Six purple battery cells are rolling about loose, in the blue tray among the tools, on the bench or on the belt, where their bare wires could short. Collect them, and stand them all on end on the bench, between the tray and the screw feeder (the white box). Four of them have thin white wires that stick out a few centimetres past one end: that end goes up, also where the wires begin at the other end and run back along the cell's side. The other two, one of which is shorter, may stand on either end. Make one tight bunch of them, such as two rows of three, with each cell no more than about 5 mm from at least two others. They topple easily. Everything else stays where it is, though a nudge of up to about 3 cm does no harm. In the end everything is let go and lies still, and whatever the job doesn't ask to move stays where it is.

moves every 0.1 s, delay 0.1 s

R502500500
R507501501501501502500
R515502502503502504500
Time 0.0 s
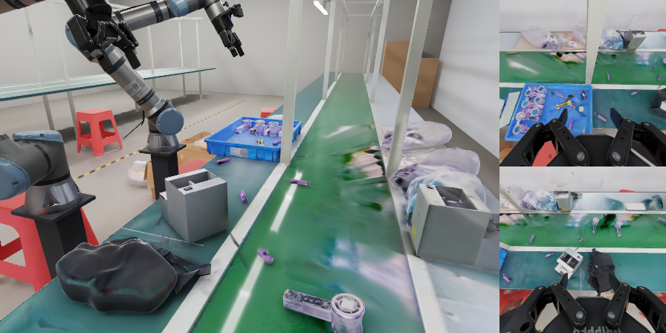C521 R437514418544588485469499405087 L493512588548587486471500404088

R526503503505503508500
R537507503507505511500
R548511503509506514500
R559517502511508516500
R569525501513510519500
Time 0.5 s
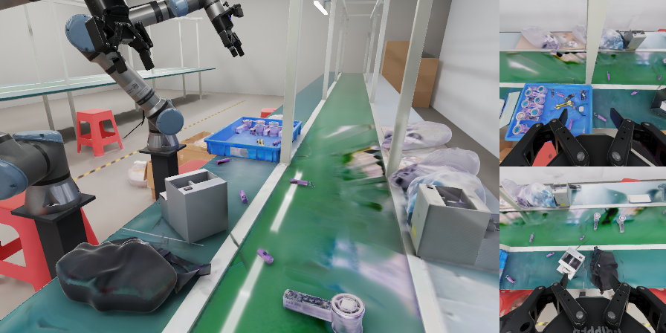C521 R445515418536593488466501406087 L493512588548587486471500404088

R578535499515512521500
R585546496517513523500
R589558492518515524500
R591570488518516525500
R591582484519517525500
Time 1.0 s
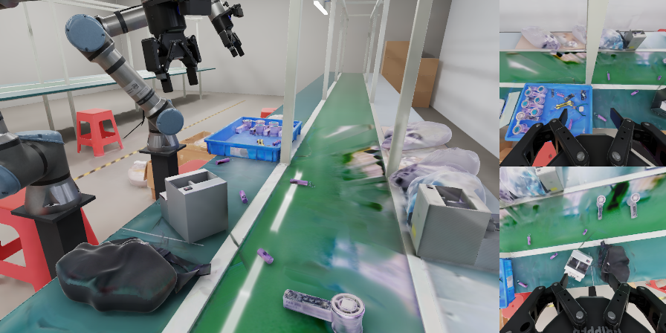C521 R468526418514599501454507412087 L493512588548587486471500404088

R588594481519518526500
R566575484514514520500
R561583482514515520500
R556590481514516520500
R555601479515517521500
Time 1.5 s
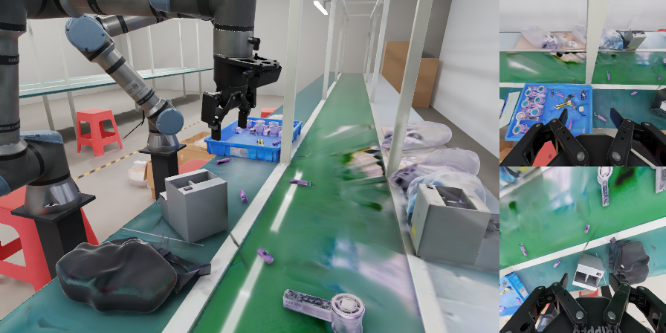C521 R492550413492598518438509422087 L493512588548587486471500404088

R552610477516518521500
R545613477515518521500
R537610478514517520500
R528602480513516518500
R521590483511514515500
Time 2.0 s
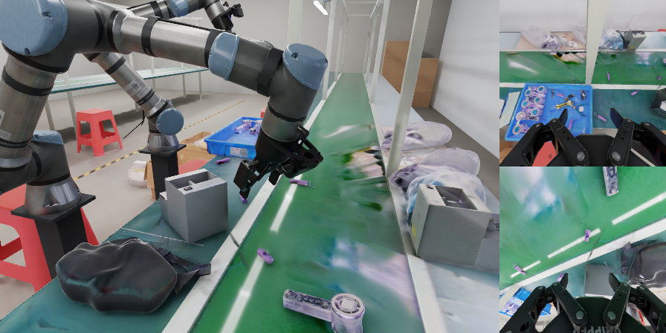C521 R507582406476590536423505436087 L493512588548587486471500404088

R514574487509511512500
R509555490506508509500
R505536494504505506500
R503521497502503504500
R502511498
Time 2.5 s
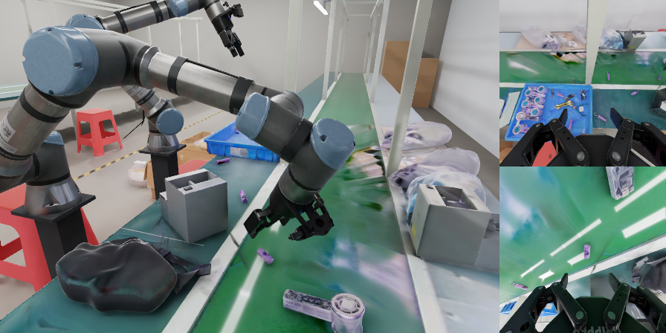C521 R511602402470583546417501445087 L493512588548587486471500404088

R501506499
R501503499
hold
hold
hold
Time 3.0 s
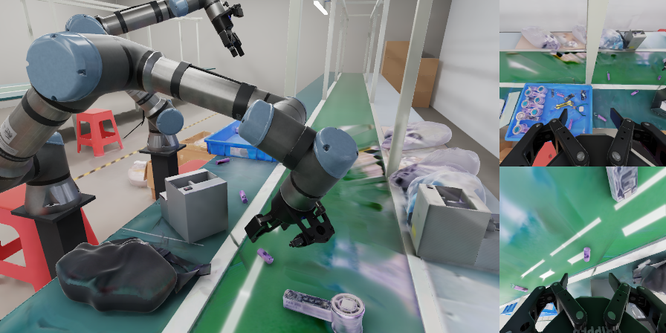C521 R512604402469583547416500446087 L493512588548587486471500404088

hold
hold
hold
R500503500500500500460
R500506500500500500460
R500508500500500500460
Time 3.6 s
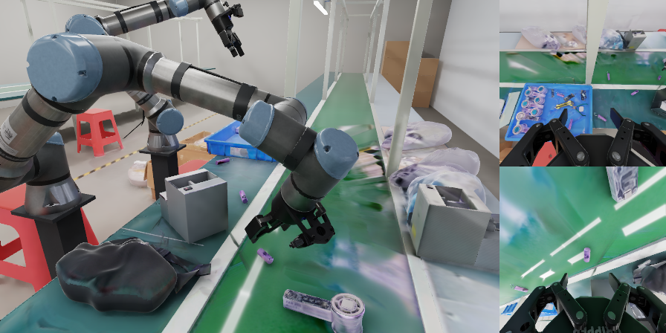C521 R512604402469583547416500446087 L493512588548587486471500404088

R500511500
R500515500500500500460
R500518500500500500467
R500521500500500500482
R500523500500500500485
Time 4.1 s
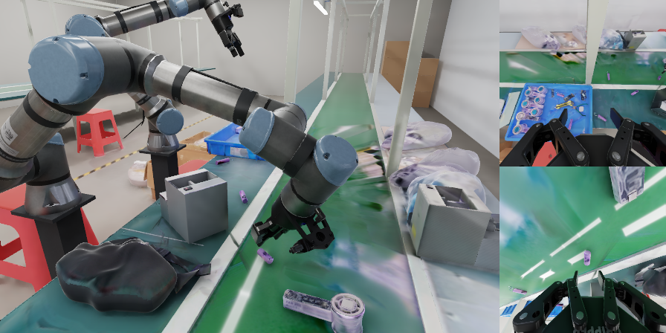C521 R512608402469583547416500446046 L493512588548587486471500404088

R500525500500500500487
R500525500500500500495
R500523500
R500521500
R500518500
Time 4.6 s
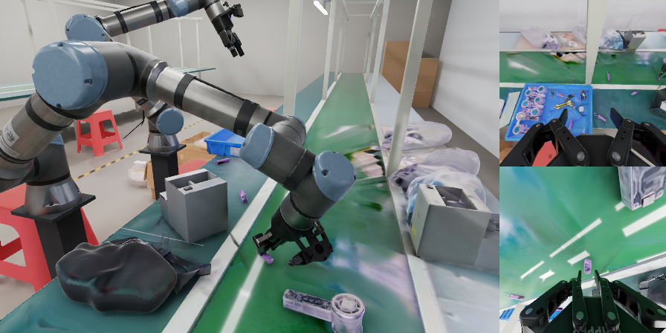C521 R512615402469583547416500446032 L493512588548587486471500404088

R500515500
R500511500
R500509500
R499506500
R499504500
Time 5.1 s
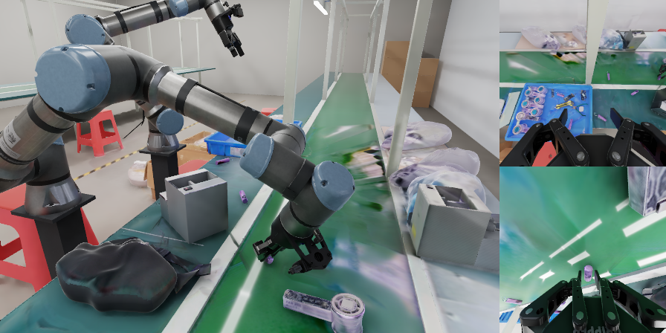C521 R512619402469583547416500446032 L493512588548587486471500404088

R499502500
hold
R500501500500500499468
R500500500500500499468
R500500500500500499468
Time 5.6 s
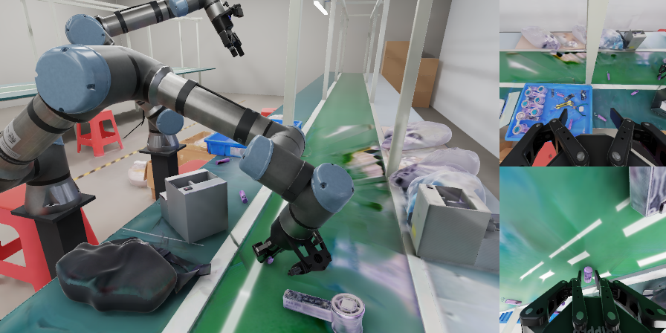C521 R512620402469583547416500446032 L493512588548587486471500404088

hold
R501494500500499500475
R501491501500499500482
R501485501500500500482
R501480501500500500482
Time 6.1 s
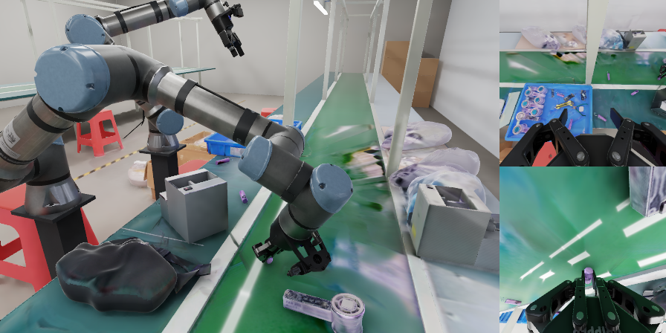C521 R512619402469583547416500446018 L493512588548587486471500404088

R501477501496502500490
R501475501492504499490
R501474500484507499490
R500475500478510498490
R500475500474512498490
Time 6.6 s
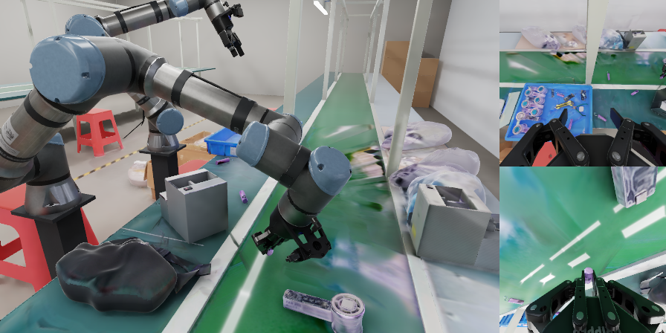C521 R512613402471586543414497448018 L493512588548587486471500404088

R500474500471514497490
R500474500470515497490
R501474500469515497490
R500474501469515497490
R500474501469515497490
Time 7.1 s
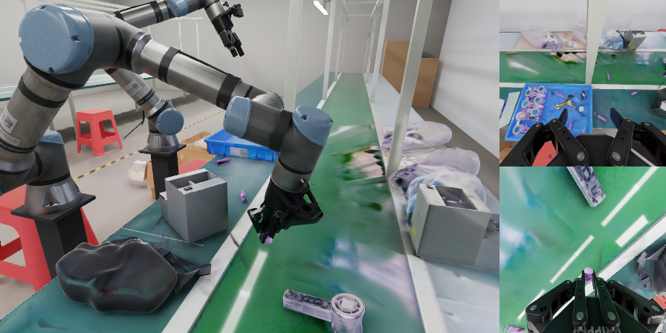C521 R511606402477595519408485464018 L493512588548587486471500404088

R500473501469515497490
R500473502468515497490
R499473502468515497490
R499473503468515497490
R499473504468515496490
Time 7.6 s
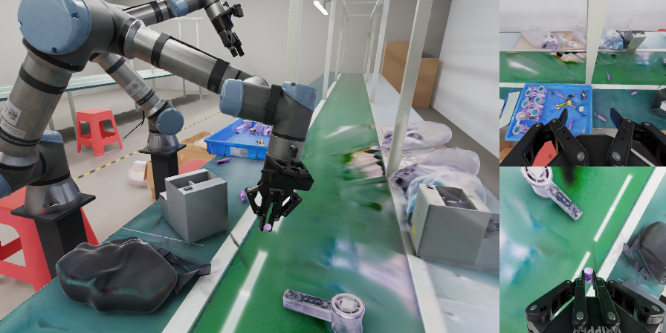C521 R511599402480597490404479484018 L493512588548587486471500404088

R498473505469515496490
R498473506469515496490
R497474507469515497490
R496474508469515497490
R496475509468515497490
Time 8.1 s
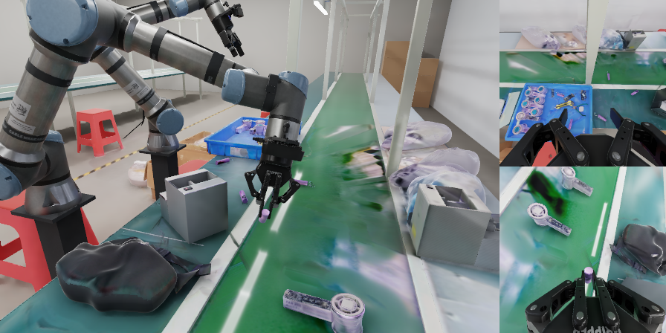C521 R510592403479590463402480507018 L493512588548587486471500404088

R497480507476511498490
R498486506483507498490
R500491504491503499490
R500496502495501499490
R501498501
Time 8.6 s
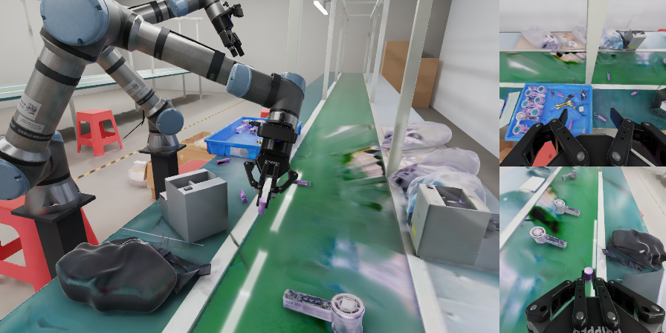C521 R509587405476580445403485522018 L493512588548587486471500404088

hold
hold
hold
hold
hold
